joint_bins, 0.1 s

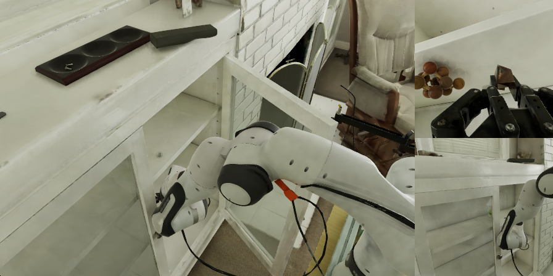R joints 7 78 -3 -85 33 198 -9, 725 -43 64, 55 -16 -82, 30 95 1, 20. Camera 144 496 1088, 41 -62 -67, -83 -55 0

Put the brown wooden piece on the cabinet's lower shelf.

129 131 127 132 128 128 129 0
